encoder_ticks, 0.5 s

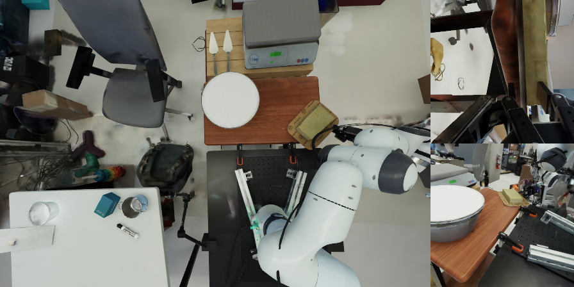R joints -21 88 -58 -83 109 46 -65, 437 -319 9, 48 86 -17, 14 12 98, 31. Camera 298 204 844, 8 8 -99, 0 -100 -8
1807,3046,1391,1109,3287,2570,1311,31

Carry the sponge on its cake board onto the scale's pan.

1817,3006,1421,1068,3238,2610,1280,0
